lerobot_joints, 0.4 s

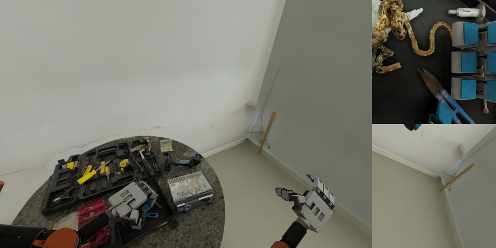R joints 114 -88 22 30 -64 -105 -10, 561 -507 45, 70 11 -71, -12 99 3, 142, tips -101 -34 150, -164 -200 127, -135 -219 125, -105 -237 123. L joints -135 -68 12 93 62 -46 70, 469 180 7, 5 3 -100, 98 -18 5, 11, tips -98 73 130, -85 92 119, -59 107 116, -32 119 107. Torso joints 500. Base. Camera 122 -1 719, 83 0 -55, 0 -100 0
{"right_j1.pos": 114.2, "right_j2.pos": -88.0, "right_j3.pos": 21.6, "right_j4.pos": 30.2, "right_j5.pos": -63.8, "right_j6.pos": -104.8, "right_j7.pos": -10.0, "right_grip.pos": 100, "right_thumb_x.pos": -101.4, "right_thumb_y.pos": -33.6, "right_thumb_z.pos": 149.5, "right_index_x.pos": -163.9, "right_index_y.pos": -200.5, "right_index_z.pos": 126.9, "right_middle_x.pos": -134.6, "right_middle_y.pos": -218.8, "right_middle_z.pos": 124.9, "right_ring_x.pos": -105.2, "right_ring_y.pos": -236.6, "right_ring_z.pos": 122.6, "left_j1.pos": -135.2, "left_j2.pos": -67.8, "left_j3.pos": 12.2, "left_j4.pos": 93.3, "left_j5.pos": 61.5, "left_j6.pos": -46.5, "left_j7.pos": 69.7, "left_grip.pos": 8, "left_thumb_x.pos": -98.2, "left_thumb_y.pos": 72.8, "left_thumb_z.pos": 130.5, "left_index_x.pos": -84.7, "left_index_y.pos": 91.9, "left_index_z.pos": 118.5, "left_middle_x.pos": -58.8, "left_middle_y.pos": 106.6, "left_middle_z.pos": 116.0, "left_ring_x.pos": -31.9, "left_ring_y.pos": 118.6, "left_ring_z.pos": 107.2, "t1.pos": 499.9, "forward.pos": 0.0, "left.pos": 0.0, "turn_left.pos": 0.0}

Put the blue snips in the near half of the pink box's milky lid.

{"right_j1.pos": 114.2, "right_j2.pos": -88.0, "right_j3.pos": 21.6, "right_j4.pos": 30.2, "right_j5.pos": -63.8, "right_j6.pos": -104.8, "right_j7.pos": -10.0, "right_grip.pos": 100, "right_thumb_x.pos": -101.5, "right_thumb_y.pos": -33.8, "right_thumb_z.pos": 149.5, "right_index_x.pos": -163.8, "right_index_y.pos": -200.3, "right_index_z.pos": 127.0, "right_middle_x.pos": -134.8, "right_middle_y.pos": -219.0, "right_middle_z.pos": 124.8, "right_ring_x.pos": -105.1, "right_ring_y.pos": -236.5, "right_ring_z.pos": 122.7, "left_j1.pos": -136.3, "left_j2.pos": -67.4, "left_j3.pos": 12.3, "left_j4.pos": 94.8, "left_j5.pos": 59.4, "left_j6.pos": -46.6, "left_j7.pos": 71.3, "left_grip.pos": 9, "left_thumb_x.pos": -98.1, "left_thumb_y.pos": 73.0, "left_thumb_z.pos": 130.3, "left_index_x.pos": -84.7, "left_index_y.pos": 91.9, "left_index_z.pos": 118.5, "left_middle_x.pos": -58.8, "left_middle_y.pos": 106.5, "left_middle_z.pos": 116.0, "left_ring_x.pos": -31.9, "left_ring_y.pos": 118.8, "left_ring_z.pos": 107.4, "t1.pos": 499.9, "forward.pos": 0.0, "left.pos": 0.0, "turn_left.pos": 0.0}
